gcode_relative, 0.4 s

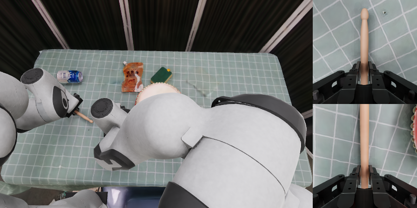R 291 110 36, -5 -2 -100, 16 -99 1, 14. L 420 348 31, 0 0 -100, -85 53 0, 14. Camera 120 -35 856, 37 -2 -93, -1 -100 1

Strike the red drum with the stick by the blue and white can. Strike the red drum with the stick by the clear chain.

T1 G91 G1 X0.9 Y-2.5 Z85.2 A-0.4 B2.4 C1.5 S0.3
T2 G91 G1 X0.3 Y0.5 Z57.4 A0.0 B0.0 C0.0 S0.1
